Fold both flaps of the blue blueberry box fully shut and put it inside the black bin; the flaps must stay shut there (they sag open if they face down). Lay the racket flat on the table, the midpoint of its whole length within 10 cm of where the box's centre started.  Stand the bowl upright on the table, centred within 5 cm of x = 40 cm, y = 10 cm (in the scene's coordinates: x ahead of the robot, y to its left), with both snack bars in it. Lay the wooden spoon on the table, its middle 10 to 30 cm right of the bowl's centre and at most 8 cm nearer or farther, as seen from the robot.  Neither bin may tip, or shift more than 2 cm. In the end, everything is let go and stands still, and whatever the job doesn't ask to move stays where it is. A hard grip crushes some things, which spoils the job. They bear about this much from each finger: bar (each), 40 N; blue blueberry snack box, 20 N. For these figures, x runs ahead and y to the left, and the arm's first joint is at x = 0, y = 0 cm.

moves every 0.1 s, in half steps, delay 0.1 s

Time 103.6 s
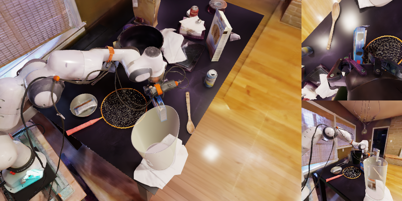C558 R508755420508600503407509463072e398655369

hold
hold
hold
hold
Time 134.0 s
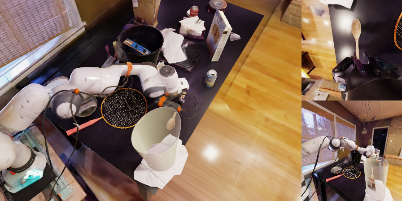C558 R535769412521598508414514549034e410680369

R502528498498494498500
R507558495497486493500
R513580494496482491500
R518586493496482487500
R517572495498486489500
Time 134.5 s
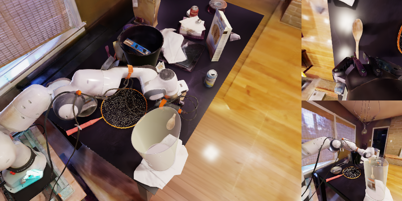C558 R535777411521597508411516542034e411683369

R514556499498490489500
R514540501499494492500
R514528503501496492500
R513522505501496494500
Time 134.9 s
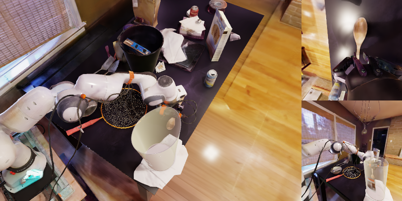C558 R535787410523597508409519537034e412688369

R512520502501498494500
R511518504
R511518504
R511518504
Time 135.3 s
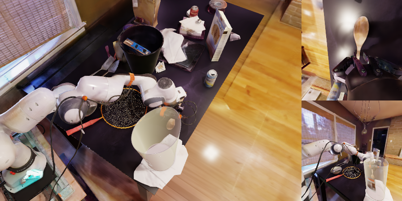C558 R536790410523597508409519536034e413691369

R511518504
R509514504
R509508504
R509504504
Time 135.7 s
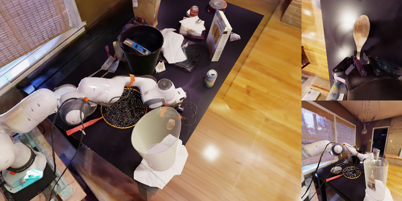C558 R536792410523597508409519536034e413693369

R509504504501502494466
R508504503501502496466
R506504501501502496468
R504504501500502498477
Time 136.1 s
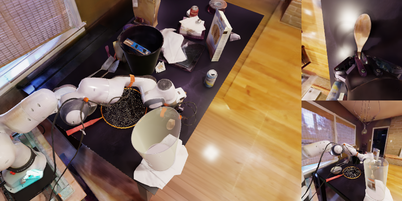C558 R537792410525597508409520536019e413693368

R502504500500502498485
R500504500500502500486
R498504500500502500486
hold
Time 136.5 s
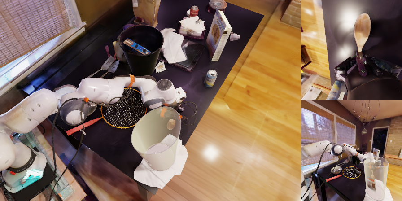C558 R537792410526596508409521536014e413694369

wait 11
R491468506
R483434513
R455412524500506500490
R426392529500514502490
R398404526499520504490
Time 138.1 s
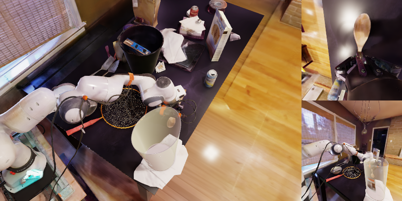C558 R537788414527596508410522538014e411690370

R378426520499524506490
R370446509499526506490
R393464495499522506490
R394468489499522504490
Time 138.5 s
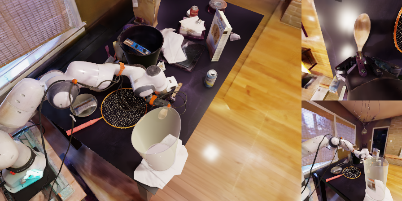C558 R526780421528596506414523546014e404677377

R395466487501524504490
R388462492501526504490
R404462492501520504490
R399462487501522504490
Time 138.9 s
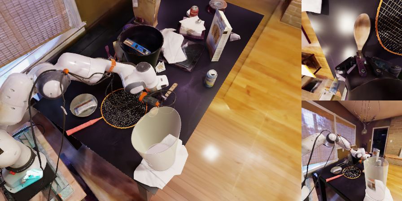C558 R513779423528596502421523556014e394668383

R396462481501524504490
R387464475501528504490
R403468476502522502490
R400470467504522503490
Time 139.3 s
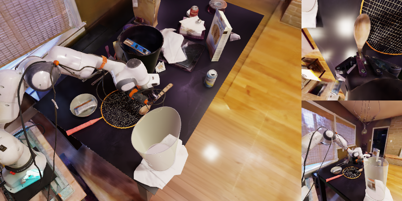C558 R501777423528596498428523565014e386661386

R397472455503524505490
R390474445503528505490
R405474454503522505490
R404476448503520505490
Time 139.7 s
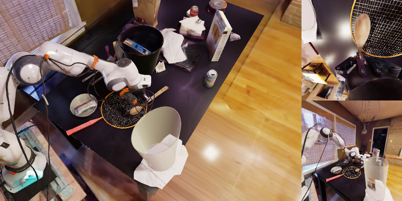C558 R490777420529596494436523573014e377656387

R403480441503522505490
R399482431503524505490
R413482441505518505490
R412484437505518505490
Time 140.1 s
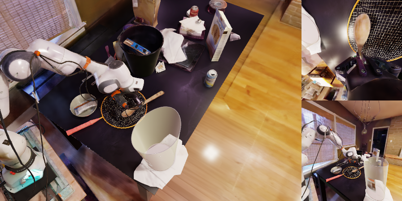C558 R480777414528595491444524579014e370650387

R409484432505520505490
R404486423505524505490
R416486440505518505490
R412488439507518505490
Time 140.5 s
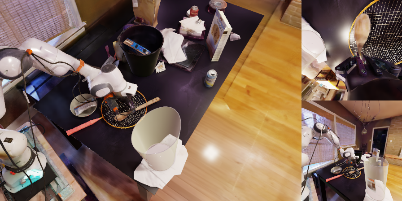C558 R473777406528595488452525584014e365646386

R408490436507520505490
R402492427507522507490
R415492442507518507490
R411494443509518508490
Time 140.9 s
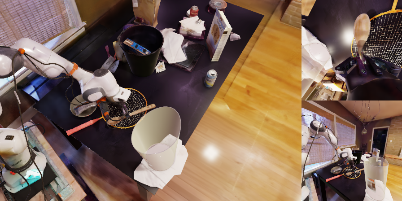C558 R463777396527595485461525589014e359642384

R409496441509520508490
R401498431509522508490
R414498446509518508490
R410500445509518508490
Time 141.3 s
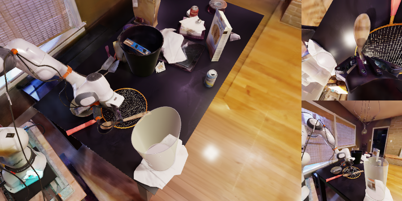C558 R455777388526595482470526592014e355639382

R407502442509520506490
R400502435509522506490
R412504449509518508490
R411520451509518508490
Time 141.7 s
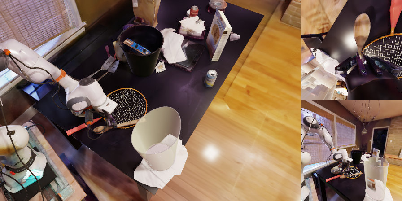C558 R446777380525595480479526594014e350636379

R417530454511518508490
R423536455509516508490
R436542470509512508490
R452544485509508508490
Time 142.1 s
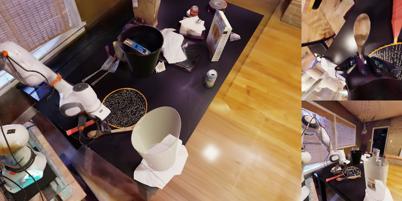C558 R438781373524595478486525596014e349635378

R467542494509504508490
R474534495509504508490
R480528496507502507490
R484520499507500507490
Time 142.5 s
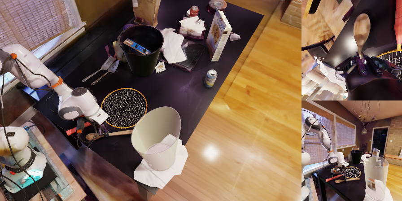C558 R435787371523595479488524596014e353637379

R486518501505500507490
R488518500505498505490e519502497
R488520500503498505490
R488516498
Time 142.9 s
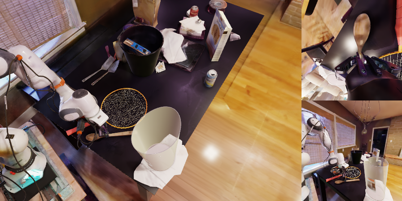C558 R434790372522596481489522597014e356638380

R491512496
R491506496
R491502496
R491500496
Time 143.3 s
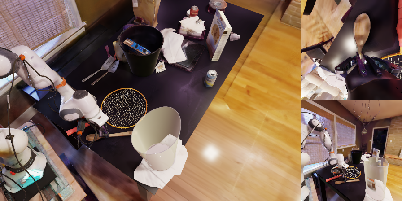C558 R434792372522596480489522597014e357639381

R491500496503498505516
R491500494503498505516
R491500494501498504516
R490498498502500502509
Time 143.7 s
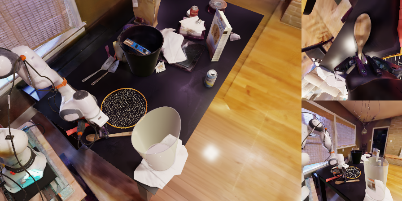C558 R434792372521596481488522597021e357639381

R500500500500500500500
hold
hold
hold
R493470505500500500514
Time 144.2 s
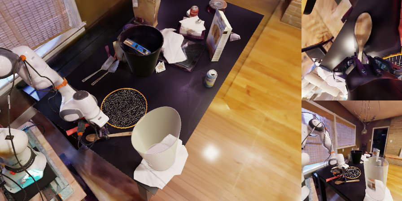C558 R435792371522596481488522597030e357639381

R488442512500500500514
R483410513500500502512
R473392515
R465420512
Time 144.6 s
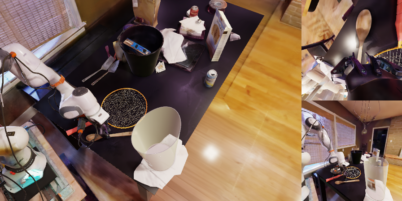C558 R437786372524595480488524596044e351637381

R460456505503502507500
R464488495503504507500
R474500489501504506500
R477500492501504506500
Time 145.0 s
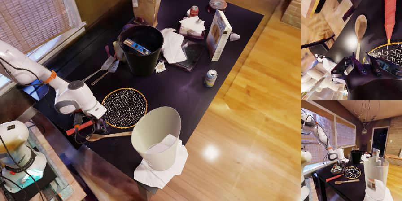C558 R435776374524595480487523596044e340633376

R480498496503504505500
R482498501503504505500
R485500503
R491500504
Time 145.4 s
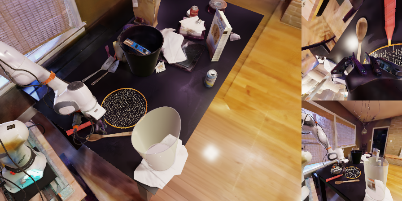C558 R434776373522595480488523597044e340632374

R497500504
hold
hold
R504500499
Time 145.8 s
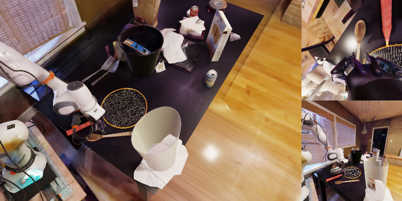C558 R432776373521596481489521597044e341631373

R504500499
R504500499
R504500499
R504500499
R504500499
R504500499
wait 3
Re517490483
Re537476462
Re556466441
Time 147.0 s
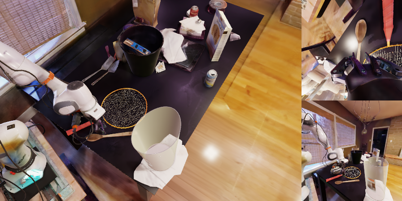C558 R433776373522595479488524596044e342631373

R499500508508500501500e567458421
R492500509511500504500e577454404
R486502508511500504500e576456398
R484502507509500504500e574462398
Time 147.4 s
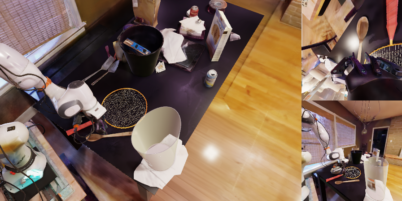C558 R435775372523595477488526596044e347628368

R487502506506500503500e567472402
R491502504
R496500497
R500502490492500499500
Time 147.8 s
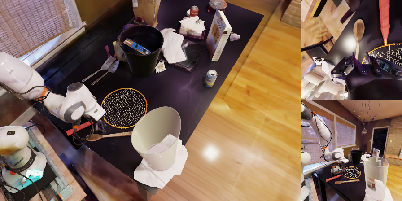C558 R433775374520597485488518598044e358623352

R502506488488500498500
R506506487489500496500
R510504488491500496500
R514502488492500497500
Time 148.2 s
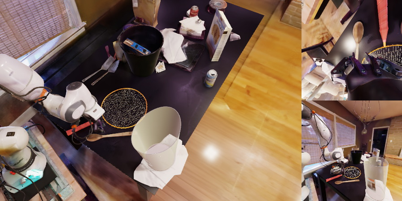C558 R431776374520597483488519597044e359622350

R512500490
R509500496
hold
hold
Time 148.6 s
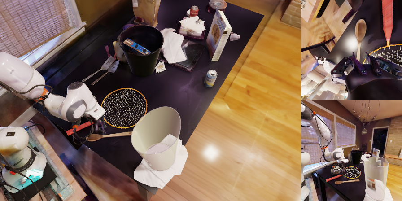C558 R433776373521596480489522597044e359623352

hold
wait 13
R491502502e501498494
R477506504503498507500e502498488
R456514508504496513500e506496481
